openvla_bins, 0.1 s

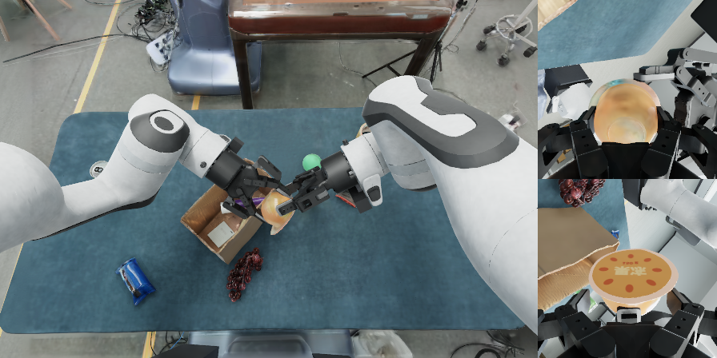R 26 46 598, -86 45 24, -9 33 -94, 85. L 14 57 604, 79 59 15, 61 -72 -33, 61. Camera 847, -2 -41 -91

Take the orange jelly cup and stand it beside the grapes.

127 129 128 128 128 128 255 127 129 129 128 127 129 64
